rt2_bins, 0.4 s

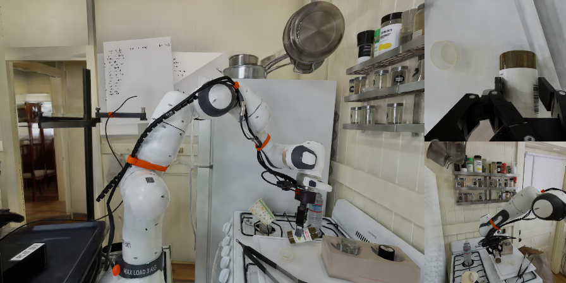R 557 43 113, -25 -18 -95, 63 71 -30, 45. Camera 64 -611 522, 22 97 -10, 98 -22 3

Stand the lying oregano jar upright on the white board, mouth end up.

0 127 125 129 97 79 135 242
